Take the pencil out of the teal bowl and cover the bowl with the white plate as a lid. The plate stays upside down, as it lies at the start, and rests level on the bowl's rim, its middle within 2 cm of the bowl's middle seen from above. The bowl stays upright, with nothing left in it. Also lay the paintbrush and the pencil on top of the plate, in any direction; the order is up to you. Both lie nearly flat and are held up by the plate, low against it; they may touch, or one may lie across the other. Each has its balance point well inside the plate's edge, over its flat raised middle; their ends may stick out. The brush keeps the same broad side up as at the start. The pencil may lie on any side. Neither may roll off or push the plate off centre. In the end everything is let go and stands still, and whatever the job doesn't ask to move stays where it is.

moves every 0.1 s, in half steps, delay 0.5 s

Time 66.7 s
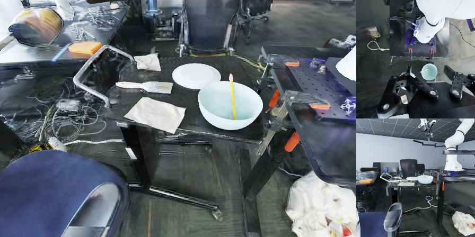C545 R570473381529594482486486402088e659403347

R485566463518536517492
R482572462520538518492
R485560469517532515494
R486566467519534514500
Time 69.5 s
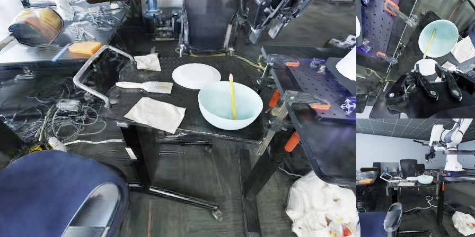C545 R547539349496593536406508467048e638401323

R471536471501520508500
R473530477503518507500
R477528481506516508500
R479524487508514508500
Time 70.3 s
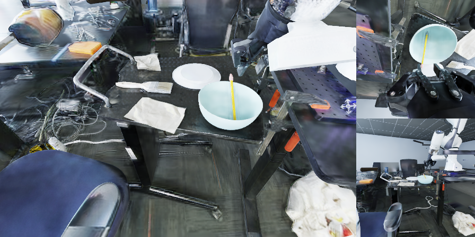C545 R542555341500589546401504491041e611403317

R479516502509510507500
R482512503509508505500
R483508505507504506500
R484504504506504504500
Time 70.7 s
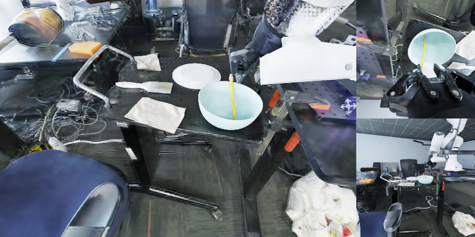C545 R542558339501588547400503496041e608405313

R486504504504504505500
R486504502
R486504502
R488502503
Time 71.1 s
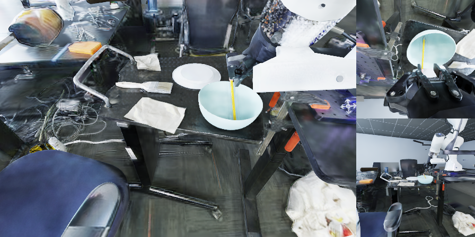C545 R541560338501587549400502499041e607407308

R491502504
R494502502
hold
hold
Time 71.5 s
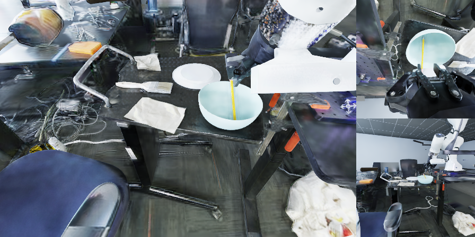C545 R540560339501587550400501500041e606408307

hold
hold
hold
R506526510
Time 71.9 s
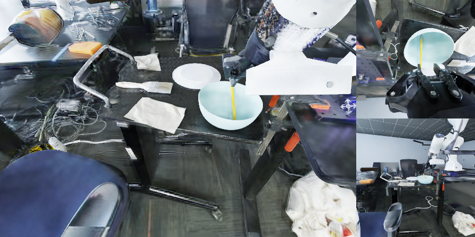C545 R539561339500586551400500501041e606409305

R513554521495500498500
R515564531
R515568541
R511562541
R506556534499494498500
R504540526499494498500
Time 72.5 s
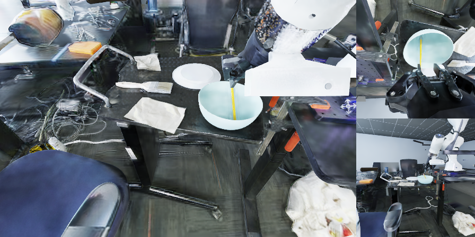C545 R539562339500587550400499502041e605411304

R500532522499494498500
R498526516499494498500
R496522512499494498500
R496520510499494498500
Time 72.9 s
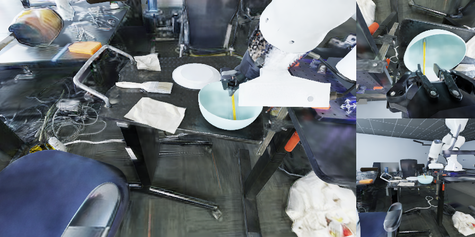C545 R541572343501587549400499504041e597416300

R494518511499494498500
R491516510499494498500
R491516510499494498500
R490512506499494498500
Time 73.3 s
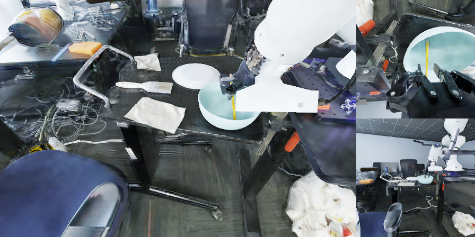C545 R542577347501587549400499504041e592421297

R491508504499494498500
R489502500499494498500
R489500500499494498500
R490498498499494498500
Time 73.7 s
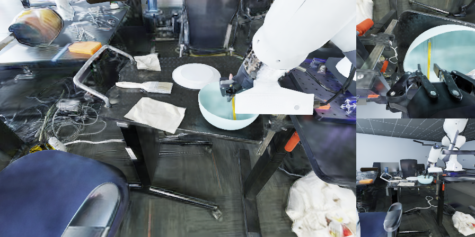C545 R542580348501587549400499504041e590424296

R490498498499494498500
R493498499
R496498500
hold
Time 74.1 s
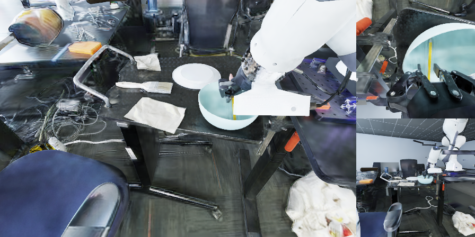C545 R542582349501587549400499504041e588425295

hold
hold
R499498503500500500460
R499498503500500500460
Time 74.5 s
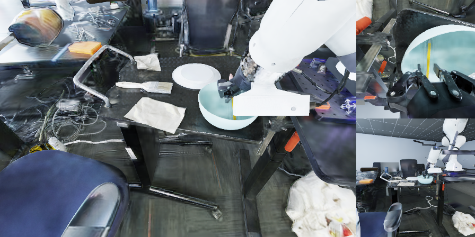C545 R541582349500587548400500501041e588425295

R499498503500500500462
R498498501500500500472
R498498501500500500481
R500500500500500500490
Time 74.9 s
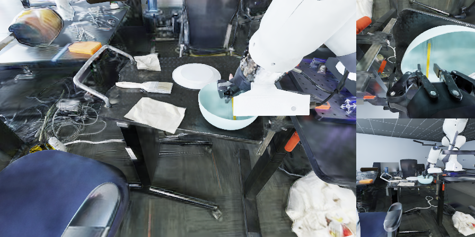C545 R541582349500588548400500501040e588425295

R500500500500500500494
R500500500500500500494
R500500500500500500494
hold
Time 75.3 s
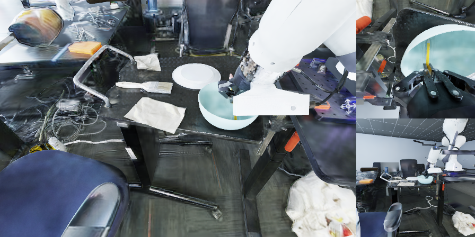C545 R541581349500588548400500501009e588425295

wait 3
R500460500499498498494
R500422500497494499494
R504392498489482494494
R520380490478470488494
R525412507469462483494
R524448527465460478494
R515488546464462476494
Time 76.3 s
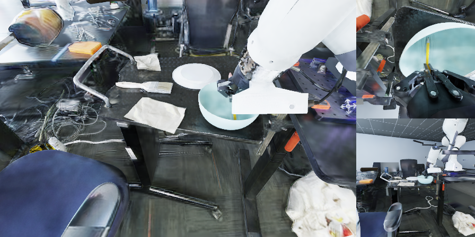C545 R539580350499587549400499500007e589424296

R496508558466464481494
R486514551470468486494
R477516549472468490494
R465514547472466490494
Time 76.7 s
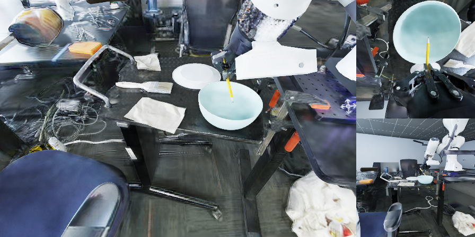C545 R534564354493589545401500484007e597413305

R463512541475468493494
R456510551475466493494e472498631
R451508559475464493494
R453504554478468494494
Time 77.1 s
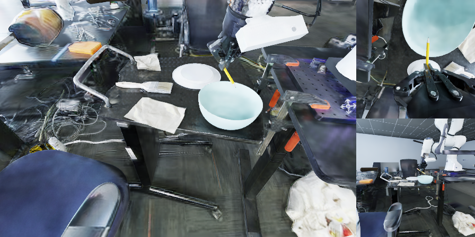C545 R533564366495595531406506467007e589407323

R452504557478468494494
R452508557479466491494
R454516545478466489494e455530497
R452540546478464489494e432552492
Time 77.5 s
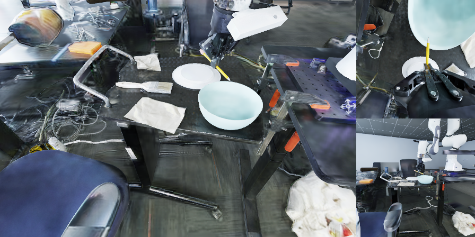C545 R528567375496598520413506451007e581408340

R451556548478464489494
R458554539485472491494
R469564524491484493494
R480564508496492495494e436560481
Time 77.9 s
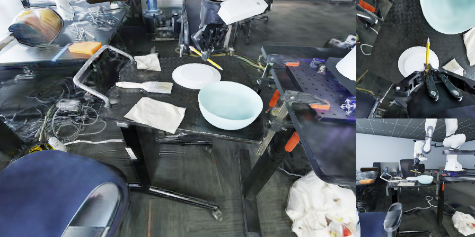C545 R523567386496599511420503440007e578409350

R488560496e444556475
R487552490
R486542486
R484526487
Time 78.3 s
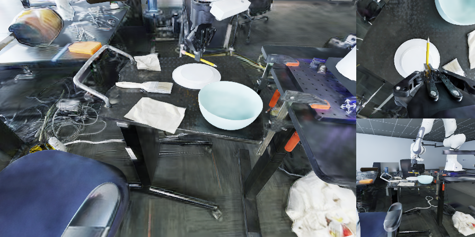C545 R518572393499600502430500428007e570415350

R483520485e478528462
R483518485e477528455
R485520485
R485522485
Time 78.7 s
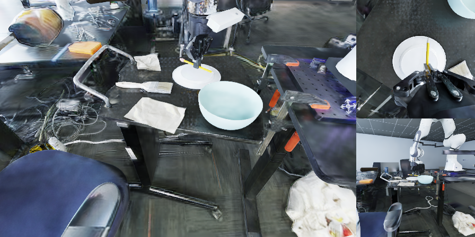C545 R518580395500600501432501427007e563422348

R488524486
R488518488e481532454
R486512488e486524456
R486506486
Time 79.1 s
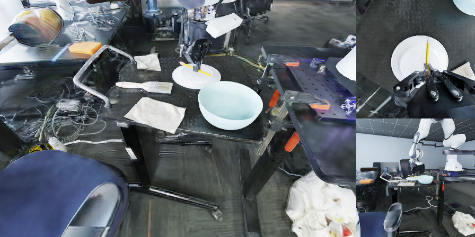C545 R518583395500600501432501427007e560425346

R483502485
R487502484
R488500488
R491498489
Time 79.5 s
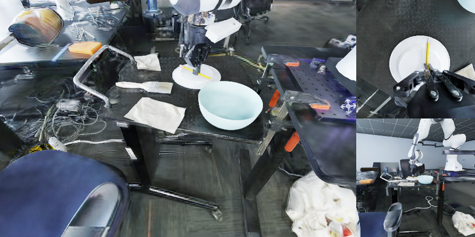C545 R518586395500600501432501427007e558429343

R495500493
R498500496
hold
hold
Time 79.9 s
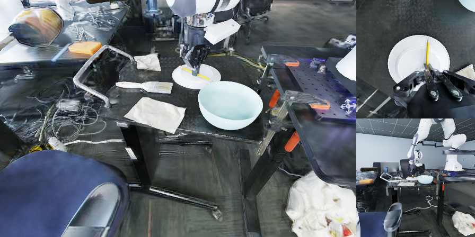C545 R517587394500600501432501427007e557430340

hold
hold
hold
R499500498500500500514
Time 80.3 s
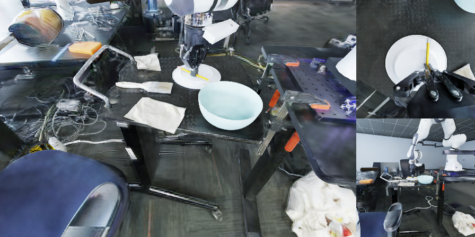C545 R516587393500600500432500426007e557431339

R499500498500500500514
R499500498500500500514
hold
hold
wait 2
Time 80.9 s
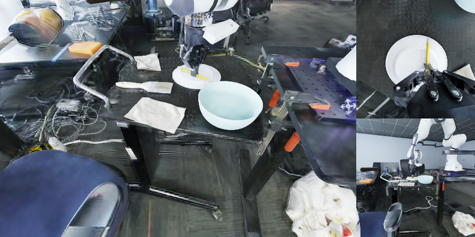C545 R516587394500600500432500426011e557431339

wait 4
R496464500500502500507
R492428497500502500507
R471394488498502501540e556442453
R456370473496502502540e570430449
R470396469496502502540
R491436473496502500539
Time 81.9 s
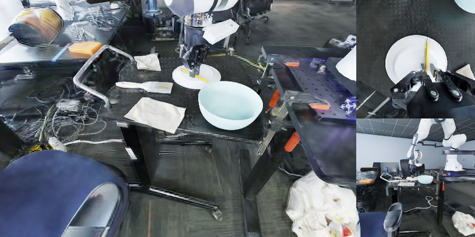C545 R516587393500600500432500426021e557430338

R515472483497504497531
R529492497498504494522
R528496499498504496513
R523494497
